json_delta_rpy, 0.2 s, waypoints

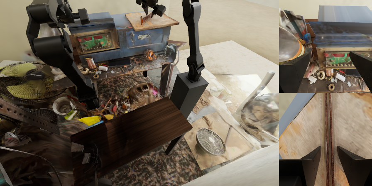R 429 -170 337, 47 -11 -87, -69 -66 -29, 35. L 354 308 357, 77 -1 -64, 0 -100 1, 86. Camera -417 186 592, 62 -20 -76, -32 -95 -1

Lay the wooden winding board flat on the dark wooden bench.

{"right": {"position": {"x": 1.9, "y": -0.6, "z": -2.0}, "rotation": {"roll": 0.6, "pitch": -0.6, "yaw": -0.1}, "grip": 0.42}, "left": {"position": {"x": 0.0, "y": 0.4, "z": 0.0}, "rotation": {"roll": 0.0, "pitch": 0.0, "yaw": 0.1}}}
